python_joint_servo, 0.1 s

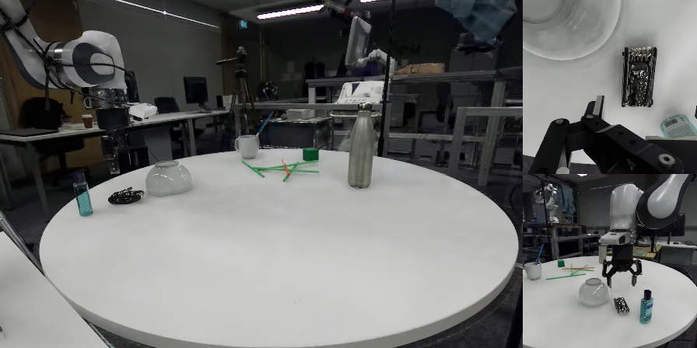R joints 3 7 23 -143 -4 149 -106, 422 208 98, 0 0 -100, -70 -72 0, 87. Camera 65 -584 300, 74 61 -28, 63 -78 -3
arm.servo_j([0.051, 0.119, 0.399, -2.493, -0.070, 2.601, -1.857])
arm.gripper.move(0.087)

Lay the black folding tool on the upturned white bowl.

arm.servo_j([0.051, 0.127, 0.398, -2.491, -0.074, 2.606, -1.855])
arm.gripper.move(0.088)
